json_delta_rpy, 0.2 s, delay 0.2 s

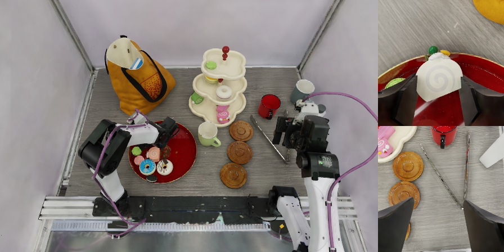R 213 -320 233, 82 -7 -57, -8 -100 0, 71. L 302 245 33, 52 66 -54, 79 -62 -1, 54. Camera -176 13 961, 50 2 -87, 1 -100 -2

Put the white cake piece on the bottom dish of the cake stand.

{"right": {"grip": 0.84}, "left": {"position": {"x": -4.5, "y": 2.8, "z": 23.6}, "rotation": {"roll": 0.8, "pitch": 1.4, "yaw": -0.2}, "grip": 0.42}}
